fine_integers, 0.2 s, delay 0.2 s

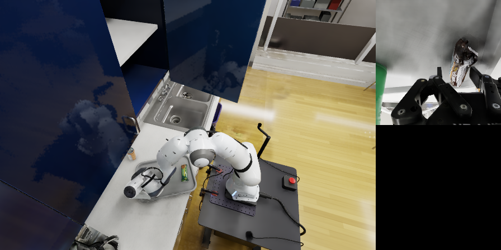R 633 124 26, 18 -60 -78, 95 31 -1, 54. Camera 163 588 1287, 20 -61 -76, -95 -30 0
63272,12450,2562,14954,20590,-5434,5433

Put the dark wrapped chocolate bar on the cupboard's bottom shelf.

64150,12701,2308,14800,20429,-5403,3
